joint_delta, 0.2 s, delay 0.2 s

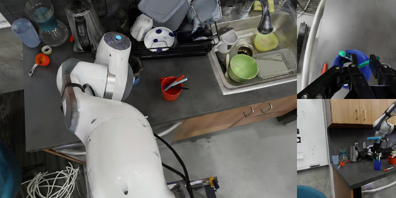R joints -1 -12 6 -142 26 128 69, 440 109 146, -3 34 -94, 99 17 3, 27. Camera 99 -11 932, 36 -8 -93, -20 -98 1

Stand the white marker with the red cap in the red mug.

R500496502494501508504499
